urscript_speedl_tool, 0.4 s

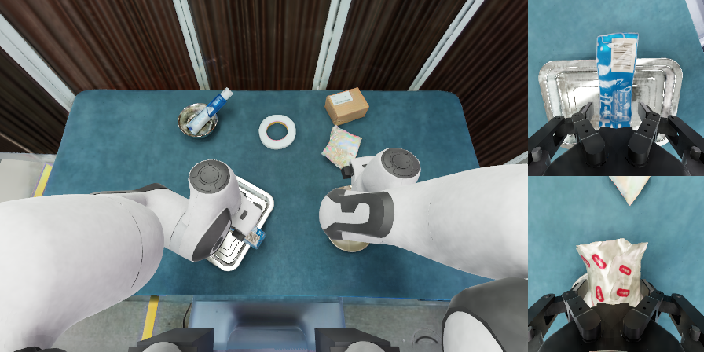R 247 803 223, 1 100 0, 99 -1 14, 85. L -97 783 187, 0 100 0, -53 -1 -85, 72. Camera 831, -1 92 38, 100 1 0

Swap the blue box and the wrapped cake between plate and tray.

speedl(in_tool([-0.001, 0.001, 0.001, 0.02, 0.00, 0.00]), a=5) # right
rq_move(39) # right
speedl(in_tool([-0.001, 0.000, 0.000, 0.00, 0.00, 0.00]), a=5) # left
rq_move(135) # left
